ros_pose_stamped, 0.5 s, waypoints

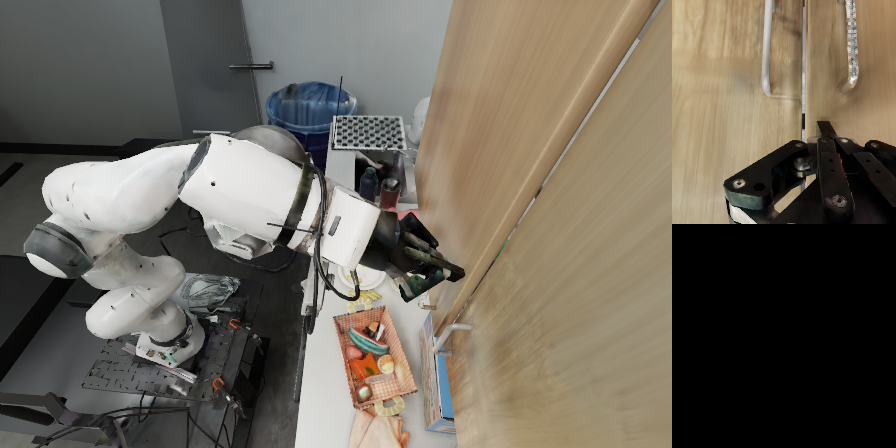R 701 -106 684, 87 2 -49, -4 100 -3, 0. Camera 573 -356 1057, -8 65 -76, 99 12 0
pose: {position: {x: 0.7010, y: -0.1060, z: 0.6839}, orientation: {x: -0.023, y: 0.863, z: -0.001, w: 0.505}}
gripper: {position: 0.0001}

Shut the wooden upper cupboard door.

pose: {position: {x: 0.7139, y: -0.0867, z: 0.6809}, orientation: {x: -0.028, y: 0.867, z: 0.018, w: 0.498}}
gripper: {position: 0.0005}
